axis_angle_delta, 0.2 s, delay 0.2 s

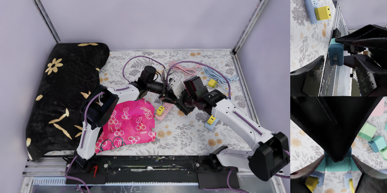R 254 -155 152, 46 34 -82, 77 -61 17, 41. L 279 -130 155, -19 -96 -21, -30 -14 94, 55. Camera -178 19 964, 51 1 -86, 0 -100 -1

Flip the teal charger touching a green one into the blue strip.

right position: 0.5 0.6 0.5; rotation: 0.79 -0.52 -0.31 1.9; gripper: 2.7
left position: 0.0 0.1 0.0; rotation: 0.30 0.50 0.81 0.8; gripper: 5.5
